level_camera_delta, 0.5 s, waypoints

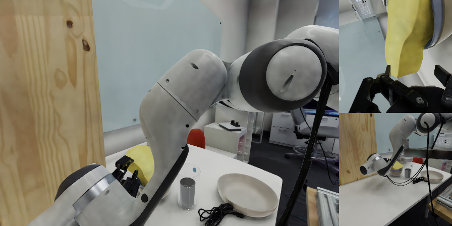R -162 335 536, 20 17 96, -30 95 -10, 87. Camera 463, 0 19 98, 100 0 0

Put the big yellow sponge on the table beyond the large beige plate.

R484506504510499495500
